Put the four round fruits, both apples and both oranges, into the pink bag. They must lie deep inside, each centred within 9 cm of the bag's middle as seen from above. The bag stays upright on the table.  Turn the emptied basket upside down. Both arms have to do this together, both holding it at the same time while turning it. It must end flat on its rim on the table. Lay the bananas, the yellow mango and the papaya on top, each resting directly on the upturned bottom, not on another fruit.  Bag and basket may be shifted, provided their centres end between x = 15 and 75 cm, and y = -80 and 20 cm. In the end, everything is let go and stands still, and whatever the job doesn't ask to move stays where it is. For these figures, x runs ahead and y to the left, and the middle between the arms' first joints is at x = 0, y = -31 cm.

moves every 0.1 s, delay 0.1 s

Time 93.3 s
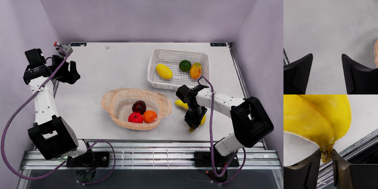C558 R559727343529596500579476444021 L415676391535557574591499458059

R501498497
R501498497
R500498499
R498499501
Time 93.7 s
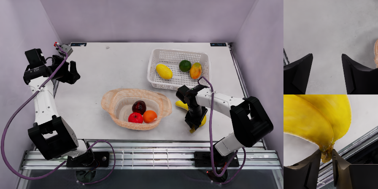C558 R560727342530595498579474444021 L415676391535557574591499458059

R498499502
R497499503
R497499503
R497499503
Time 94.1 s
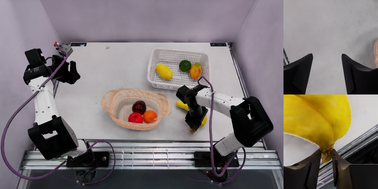C558 R560727341531595498579473444021 L415676391535557574591499458059

R498500503
R499500502
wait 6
R499500501500499501522
R499500501500499501522
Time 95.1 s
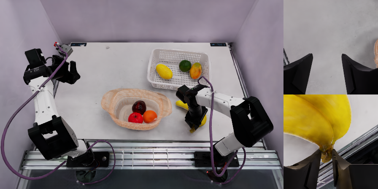C558 R560727342530595498578474444021 L415676391535557574591499458059

R499500501500499501520
hold
hold
hold
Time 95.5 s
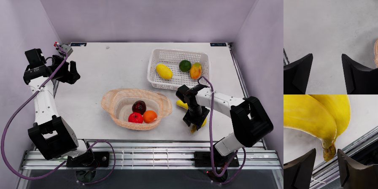C558 R560727342530595499579475443041 L415676391535557574591499458059

hold
R498492500
R497484502
R495471504
